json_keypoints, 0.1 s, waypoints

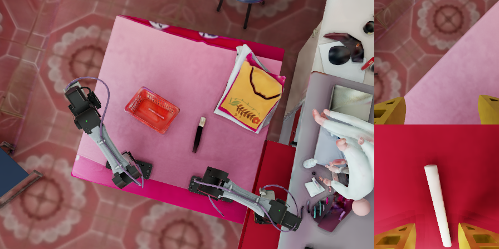R -57 -409 159, -11 0 -99, 26 -96 -3, 30. L 179 390 286, 36 40 -85, 75 -66 0, 54. Camera -100 -104 1957, 18 5 -98, 27 -96 0
{"right": {"points": [-44.2, -409.2, 278.2, -63.9, -385.4, 159.6, -50.9, -433.2, 158.2]}, "left": {"points": [135.8, 342.6, 387.8, 206.4, 365.7, 286.4, 150.7, 415.1, 286.3]}}

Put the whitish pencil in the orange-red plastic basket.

{"right": {"points": [-40.4, -407.5, 271.7, -60.9, -387.1, 152.6, -48.5, -435.3, 152.6]}, "left": {"points": [136.2, 342.7, 387.7, 207.2, 365.4, 286.5, 151.3, 414.9, 286.0]}}
